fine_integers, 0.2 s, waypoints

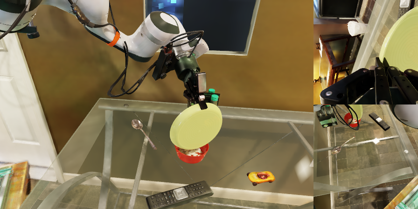R 668 58 221, -5 -84 -54, 1 54 -84, 3. Camera 341 -380 543, 33 79 -52, 93 -38 1
66779,5821,22074,-501,-27230,14836,349

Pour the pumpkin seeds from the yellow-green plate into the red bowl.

65948,4343,22889,-252,-28233,13092,0
